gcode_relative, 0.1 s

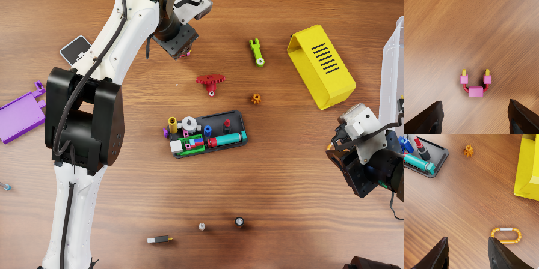R 236 -218 153, 52 39 -76, 61 -79 0, 31. L 506 70 55, 20 -19 -96, -71 -70 -1, 50. Camera 19 35 906, 31 -2 -95, -1 -100 1

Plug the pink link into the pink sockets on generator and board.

T1 G91 G1 X0.0 Y0.0 Z0.0 A0.0 B0.0 C0.0 S31.2
T2 G91 G1 X1.4 Y-2.5 Z-4.5 A0.7 B0.2 C-0.2 S50.9
